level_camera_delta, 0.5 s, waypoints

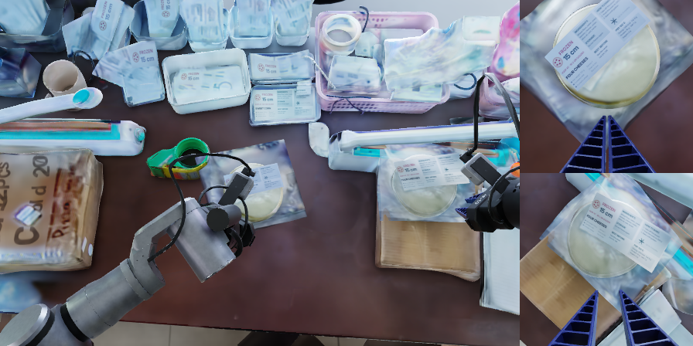R 408 893 264, -26 92 31, 75 -1 66, 29. L -53 970 249, 19 91 36, 88 1 -47, 6. Camera 1028, 0 94 35, 100 0 0

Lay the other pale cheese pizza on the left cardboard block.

R500500500500500500501 L447443500502467503494
